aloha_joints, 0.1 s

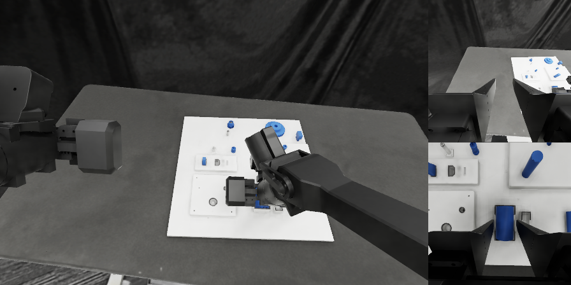R joints 27 113 77 -35 8 23, 395 -75 36, 35 2 -94, 5 -100 0, 41. L joints 0 69 73 -44 0 -1, 351 249 283, 77 0 -63, 1 -100 1, 30. Camera 143 35 547, 62 3 -78, 8 -100 2
[0.001, 1.200, 1.274, -0.760, 0.004, -0.014, 0.35, 0.472, 1.964, 1.340, -0.618, 0.146, 0.395, 0.47]

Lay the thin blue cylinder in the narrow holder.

[0.001, 1.200, 1.274, -0.760, 0.004, -0.014, 0.35, 0.471, 1.948, 1.368, -0.662, 0.146, 0.394, 0.48]
